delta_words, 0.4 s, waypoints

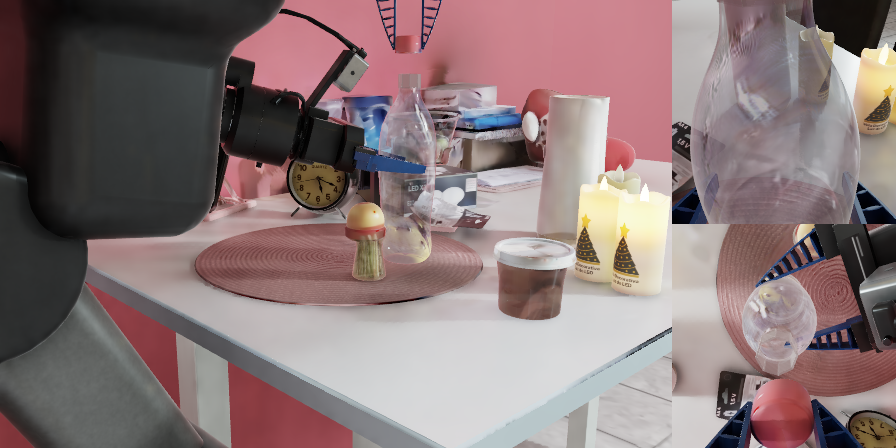R 90 -12 925, 0 100 0, -99 0 14, 32. L 87 142 905, 94 25 24, 25 0 -97, 68. Camera 270, 0 24 97, 100 0 0

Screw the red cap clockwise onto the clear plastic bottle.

R down 9 near 11 tipleft 1 close 16 L tipaway 0 close 19
